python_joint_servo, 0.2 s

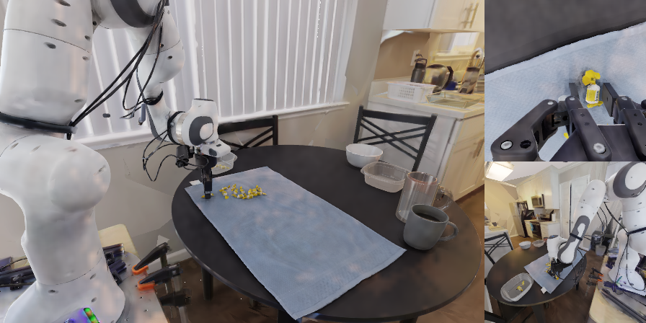R joints 30 21 3 -135 0 155 56, 422 279 24, -2 0 -100, 38 93 0, 32. Camera 58 -499 528, 51 76 -40, 83 -55 0
arm.servo_j([0.523, 0.373, 0.059, -2.351, 0.005, 2.710, 0.974])
arm.gripper.move(0.032)

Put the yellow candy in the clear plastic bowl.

arm.servo_j([0.534, 0.395, 0.047, -2.338, -0.006, 2.728, 0.997])
